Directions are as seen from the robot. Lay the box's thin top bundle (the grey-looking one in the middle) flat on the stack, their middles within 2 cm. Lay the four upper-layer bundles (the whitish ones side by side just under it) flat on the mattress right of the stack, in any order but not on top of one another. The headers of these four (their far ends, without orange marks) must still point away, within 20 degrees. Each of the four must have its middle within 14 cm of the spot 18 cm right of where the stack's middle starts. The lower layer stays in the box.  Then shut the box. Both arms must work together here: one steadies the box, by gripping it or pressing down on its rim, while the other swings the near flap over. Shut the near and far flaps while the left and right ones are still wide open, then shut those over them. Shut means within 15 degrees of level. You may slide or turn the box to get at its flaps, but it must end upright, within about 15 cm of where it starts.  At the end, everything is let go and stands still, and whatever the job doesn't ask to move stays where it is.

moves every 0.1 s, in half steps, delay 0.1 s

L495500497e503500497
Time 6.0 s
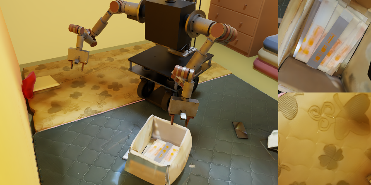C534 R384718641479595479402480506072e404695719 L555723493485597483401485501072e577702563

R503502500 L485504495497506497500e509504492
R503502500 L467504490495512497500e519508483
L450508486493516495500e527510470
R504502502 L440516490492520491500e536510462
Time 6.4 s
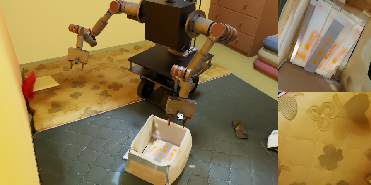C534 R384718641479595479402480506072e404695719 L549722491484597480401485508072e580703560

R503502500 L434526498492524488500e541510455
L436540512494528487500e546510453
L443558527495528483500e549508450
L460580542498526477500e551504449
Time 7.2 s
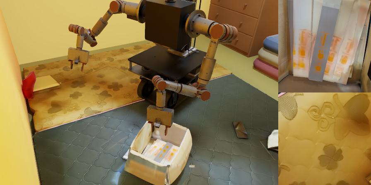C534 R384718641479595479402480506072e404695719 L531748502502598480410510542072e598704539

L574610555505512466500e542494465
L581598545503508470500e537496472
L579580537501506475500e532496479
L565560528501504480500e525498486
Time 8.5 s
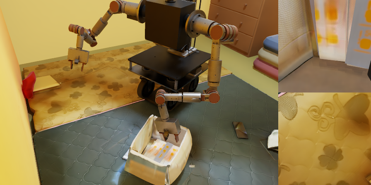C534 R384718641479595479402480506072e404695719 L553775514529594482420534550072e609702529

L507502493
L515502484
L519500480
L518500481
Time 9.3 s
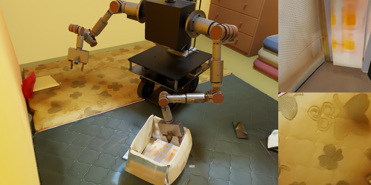C534 R384718641479595479402480506072e404695719 L558775509529594482421534550072e614701527

L511500488
L510500491
L507500493
L507502493
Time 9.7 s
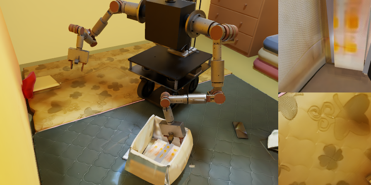C534 R384718641479595479402480506072e404695719 L559775507528594482420533550072e616700526

L507500493
L507500493
L507500493
L506500495
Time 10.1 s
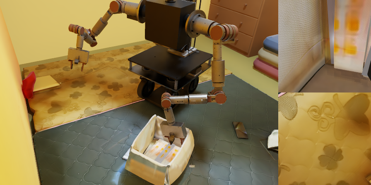C534 R384718641479595479402480506072e404695719 L560775506528594482420534550072e617700525

L506500495
L504500496
L504500496
L504500496
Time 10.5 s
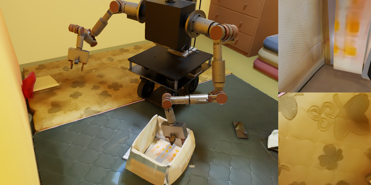C534 R384718641479595479402480506072e404695719 L561775505528594482420534550072e618700525

L504502496
L504500496
L503500497
L504500496
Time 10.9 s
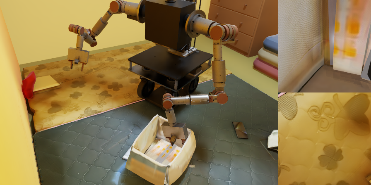C534 R384718641479595479402480506072e404695719 L562775504528594482420534550072e618700524

L504500496
L504500496
L503500497
L504500496
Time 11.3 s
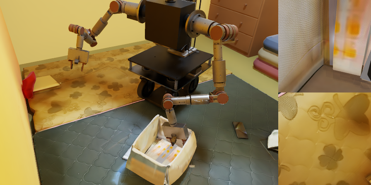C534 R384718641479595479402480506072e404695719 L563775503528594482420534550072e619699524

L503500497
hold
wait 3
L494508503503502503500e500500500
L473528506512504513500e501500501
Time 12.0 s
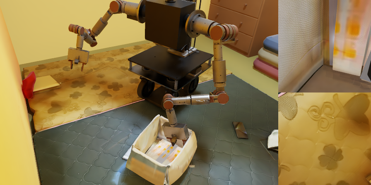C534 R384718641479595479402480506072e404695719 L563776503528594482421533551072e619699524

L447546510521506524500e501500501
L432550508525504531500e501500501
L428542503524502535500e501500501
L436530498518500532500e504500502
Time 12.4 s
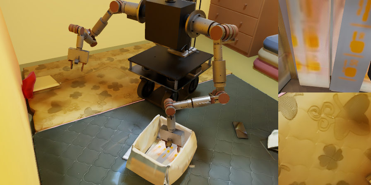C534 R384718641479595479402480506072e404695719 L552785505509600497419509558072e620699524

L461516495510498520500e504500502
L486506496502498509500e501500501
hold
hold
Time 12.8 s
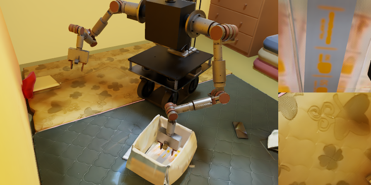C534 R384718641479595479402480506072e404695719 L545788504496600503418495557072e620700524

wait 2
L498516504e494504505
L497548511e485510516
L498554513e483512518
L500528508e490506509
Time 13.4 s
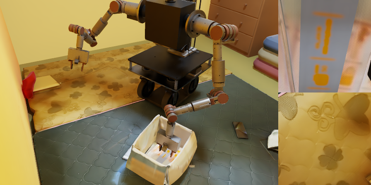C534 R384718641479595479402480506072e404695719 L544794504495600502418495557072e619700526

L500506503
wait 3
L500502500
L500504500
L500504500
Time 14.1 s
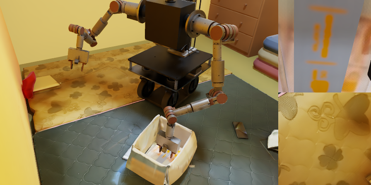C534 R384718641479595479402480506072e404695719 L544796505495600503418495557072e618701527

L501506499
L500506500
L500506500
L500504500
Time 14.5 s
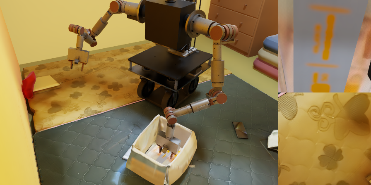C534 R384718641479595479402480506072e404695719 L544797505495600503418495557072e618701527

L500500500
L500500500
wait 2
L504502504
L508506509
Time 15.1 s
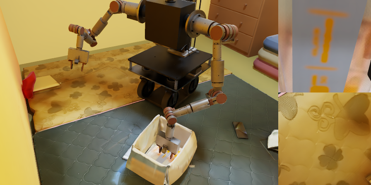C534 R384718641479595479402480506072e404695719 L544797505495600502418495557072e618701527

L516506499
L522502488
L525502486
L526502484
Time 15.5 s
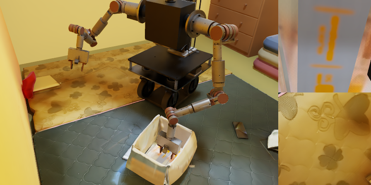C534 R384718641479595479402480506072e404695719 L545797504494600502418494557072e620701527

L529498487e517496492
L508482490
L508464530497504497500
L519452569496510496500
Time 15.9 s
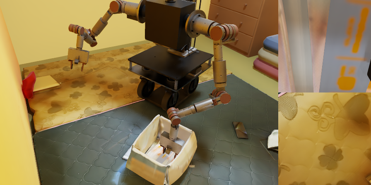C534 R384718641479595479402480506072e404695719 L549795504496600502418496558072e623701526

L527452584496514496500
L527450584496512496500
L516472548499506496500
L504496513
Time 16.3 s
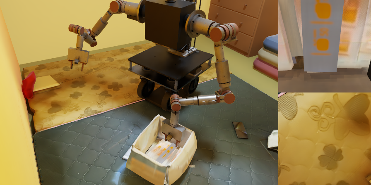C534 R384718641479595479402480506072e404695719 L554785520500600500423500564072e630702529

hold
L500502500
L500500500
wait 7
L499526501e495504507
L499572501e486512518
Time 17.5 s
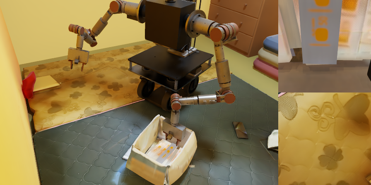C534 R384718641479595479402480506072e404695719 L555786520500600500423500564072e631703530

L501580501e485512519
L503540503e491506511
L501508501
hold
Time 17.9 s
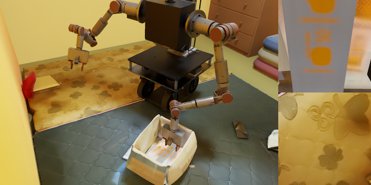C534 R384718641479595479402480506072e404695719 L555797520501600500423501564072e629704532

hold
hold
L499502499500500500484
L499504501500500500484
L499504501501500501494
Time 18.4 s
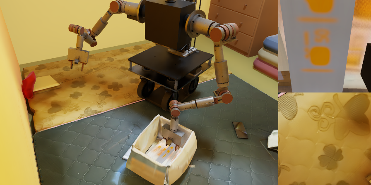C534 R384718641479595479402480506072e404695719 L555797520501600500423500564060e629704532

L500504500
L501504499
L500506500
L499506499
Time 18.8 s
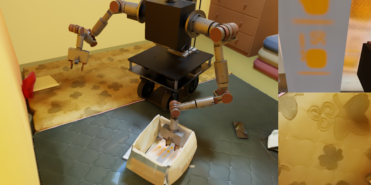C534 R384718641479595479402480506072e404695719 L554798521500600500423500564057e628704532

L499506499
L500500500
L500500500
hold
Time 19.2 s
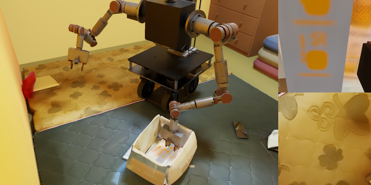C534 R384718641479595479402480506072e404695719 L554798520499600500423500564057e628704532

hold
L500502500500500500495
L500504500500500500495
L500506500
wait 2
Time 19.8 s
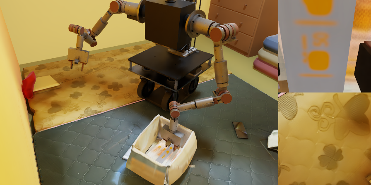C534 R384718641479595479402480506072e404695719 L553799519499600500423500564053e628704532

L500500500
hold
L500500500
L501498501
L501496501
hold
L500500500500500500488
L500500500500500500488
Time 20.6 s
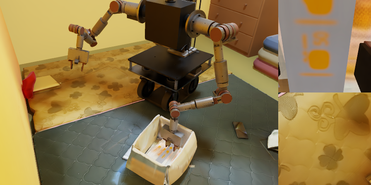C534 R384718641479595479402480506072e404695719 L554798520499600500423500564046e628704532

L500500500500500500495
L500500500500500500495
L500500500500500500495
L500500500500500500505
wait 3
L500486500
L500470500
L492438488500498500500
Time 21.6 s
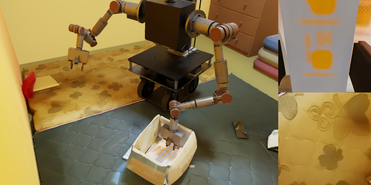C534 R384718641479595479402480506072e404695719 L553796520499600500423500564045e628704531

L486414478
L480406472499496501500
L479404471
L484402482500496500500
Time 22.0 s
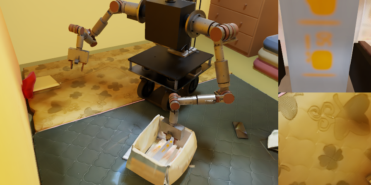C534 R384718641479595479402480506072e404695719 L552780517501600500422500563045e628701527

L488398492
L471404510499496501500
L456412523
L441424537500496500500
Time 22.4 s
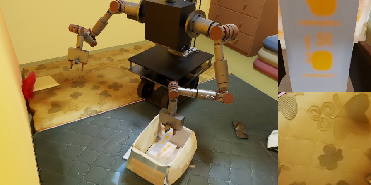C534 R384718641479595479402480506072e404695719 L548759517501600500420501560045e623698522

L433432542500494500500
L428436546499494501500
L429438547499494501500
L428438549500494500500
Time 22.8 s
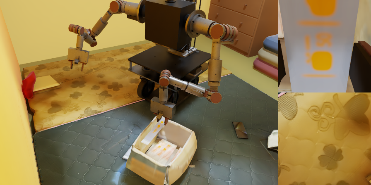C534 R384718641479595479402480506072e404695719 L535745526502600500417502556045e606697524

L428438549500494500500
L427438547500494500500
L429438547499494499500
L457462527
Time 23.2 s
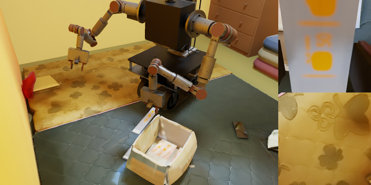C534 R384718641479595479402480506072e404695719 L520732536503600499414503552045e588695528

L485488508
hold
hold
L497506503e501502501
L487520509503498500500e497502505
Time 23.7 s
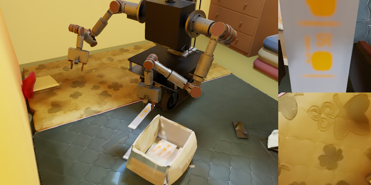C534 R384718641479595479402480506072e404695719 L516728538502600499414503551045e581692530

L475540517504496499500e492502510
L465560524504496496500e486502515
L460576528504494496500e482502519
L459590532504492496500e479502522
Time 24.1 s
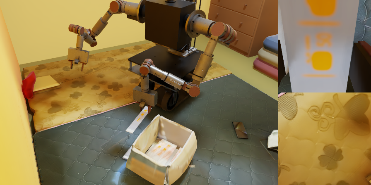C534 R384718641479595479402480506072e404695719 L510739542504600502413502549045e579693533

L460602533504492496500e477502526
L464610532502492496500e476500527
L473616530500492497500e474500528
L480616523499492496500e476500530
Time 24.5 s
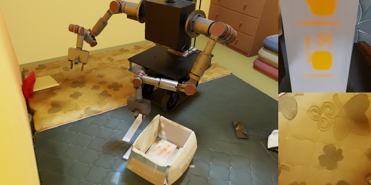C534 R384718641479595479402480506072e404695719 L501765549506600505409503542045e573693539

L489614515497492497500e474498531
L495606510496494498500e476498530
L504598502493494498500e477496529
L507586496493494498500e479496524
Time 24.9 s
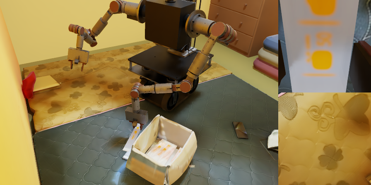C534 R384718641479595479402480506072e404695719 L499786551507600503407505538045e569693544

L510572493494496500500e482496522
L509554492494498500500e486498518
L509538492494498500500e489498515
L504522496e495500507
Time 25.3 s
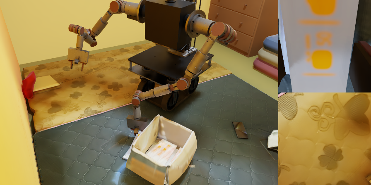C534 R384718641479595479402480506072e404695719 L502801550507600498406507534045e566692549

L501508499e499500501
hold
hold
hold
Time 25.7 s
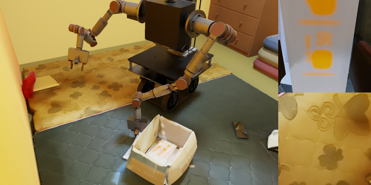C534 R384718641479595479402480506072e404695719 L502802549507600498406507534045e565692550

hold
L500502497
hold
L499504499
L499506499e501506516
L500500500
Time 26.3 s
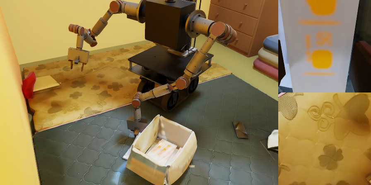C534 R384718641479595479402480506072e404695719 L501802549507600497406507534045e564692550

L500500500
L500502497
hold
L501502499499502499514
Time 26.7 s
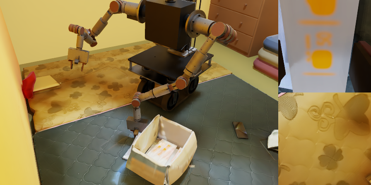C534 R384718641479595479402480506072e404695719 L501802549507600498406507534045e564692551

L500502500500502500509
L500500500
hold
hold
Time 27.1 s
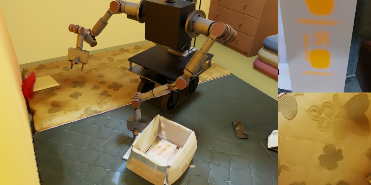C534 R384718641479595479402480506072e404695719 L501802549507600498407507535054e565692551

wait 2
L500472500
L497444500
L499464499
L499492499
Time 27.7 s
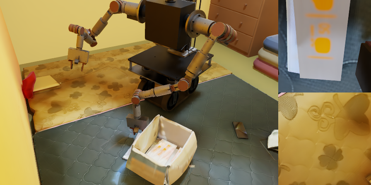C534 R384718641479595479402480506072e404695719 L500794548506600498407506535054e568693548

hold
hold
hold
hold
L503458497500502500518
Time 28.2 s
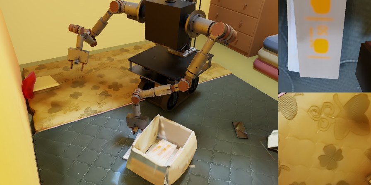C534 R384718641479595479402480506072e404695719 L500795548506600497407507535054e569694547

L506414495499504501518
L506402492500504503505
L506404492501504501500
L506404492501504501500e519504483
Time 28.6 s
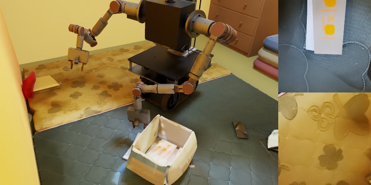C534 R384718641479595479402480506072e404695719 L503779548507600497408507538072e574694541

L505402493500506503500e515504489
L513404488501506504500
L522408480503506503500
L536416468501508501500
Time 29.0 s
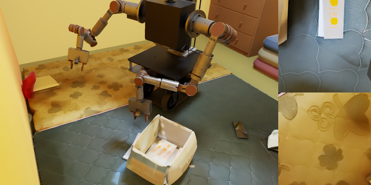C534 R384718641479595479402480506072e404695719 L507756546505600498409506542072e579694535

L546424461500510503500
L556436452501510504500
L564444448501512504500
L567448446500510503500
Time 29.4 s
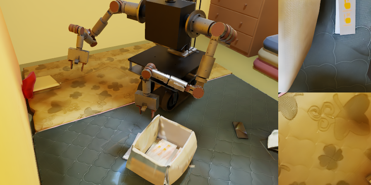C534 R384718641479595479402480506072e404695719 L515742537503600498413503549072e586692526

L567450446501510501500
L567448446503512503500
L567448446501510504500
L539472468
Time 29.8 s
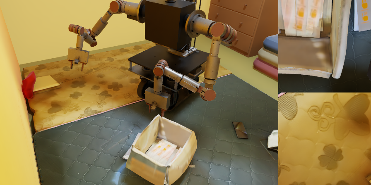C534 R384718641479595479402480506072e404695719 L529730526500600499417501556072e598689516

L510494491
hold
hold
L499512499e504502502
L497548494503500500500e515510505
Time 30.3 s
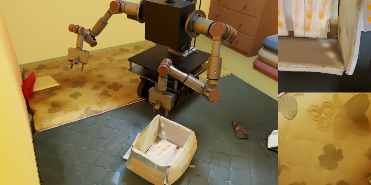C534 R384718641479595479402480506072e404695719 L532728523499600499418500557072e603688514

L499594487506498500500e532520512
L510634478506496500500e546528518
L527658470e555530523
L547670466e558530526
